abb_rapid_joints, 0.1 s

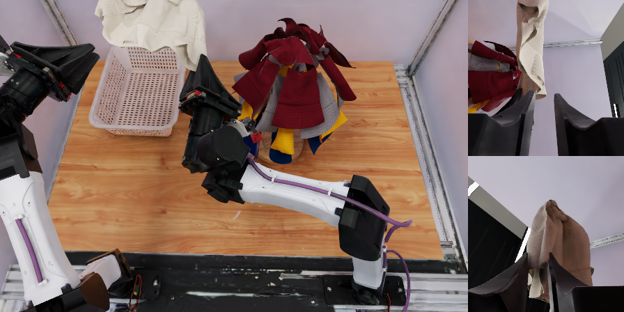R joints 68 109 94 53 73 95, 323 79 460, 97 -15 17, 23 65 -73, 19. L joints 25 63 88 -21 52 -88, 290 271 522, 89 -46 5, -9 -5 99, 21. Camera -161 -6 962, 50 3 -87, 3 -100 -2
T_ROB_R: MoveAbsJ [68.0,108.5,93.7,53.1,72.9,95.3], vmax, fine, tool0;
T_ROB_R: g_MoveTo 19.3;
T_ROB_L: MoveAbsJ [24.7,63.3,88.3,-20.7,52.4,-88.1], vmax, fine, tool0;
T_ROB_L: g_MoveTo 21.0;

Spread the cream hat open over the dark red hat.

T_ROB_R: MoveAbsJ [68.0,108.4,93.6,54.1,73.2,96.8], vmax, fine, tool0;
T_ROB_R: g_MoveTo 0.4;
T_ROB_L: MoveAbsJ [28.1,60.3,82.3,-25.6,56.4,-71.2], vmax, fine, tool0;
T_ROB_L: g_MoveTo 21.7;
